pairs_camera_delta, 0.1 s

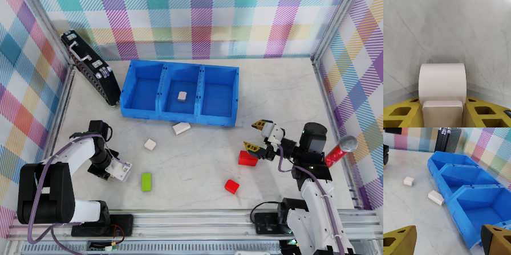R 186 24 838, -82 -34 46, 46 -87 17, 59. L -302 160 994, 2 49 87, -40 80 -44, 31. Camera 950, -2 -50 -87

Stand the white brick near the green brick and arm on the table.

R: rotation rx=+0.0 ry=-0.1 rz=+0.0 grip=-1 | L: position x=+1 y=-3 z=-7 rotation rx=+0.0 ry=+0.4 rz=-0.3 grip=-31
